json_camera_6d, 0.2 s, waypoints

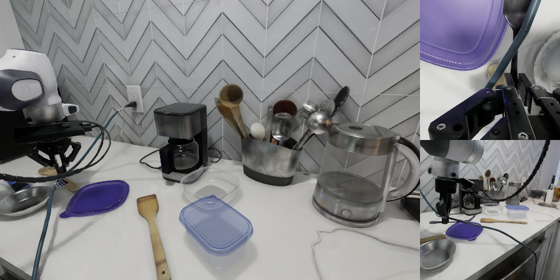R -461 97 641, -5 91 41, -85 18 -49, 12. Camera 400, -3 -93 -36
{"arm": {"position": [-0.461, 0.097, 0.641], "rotation": [0.520, 0.371, -0.769, -0.853, 0.176, -0.492], "gripper": 0.012}}

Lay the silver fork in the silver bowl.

{"arm": {"position": [-0.450, 0.099, 0.641], "rotation": [0.659, 0.472, -0.585, -0.733, 0.229, -0.641], "gripper": 0.000}}
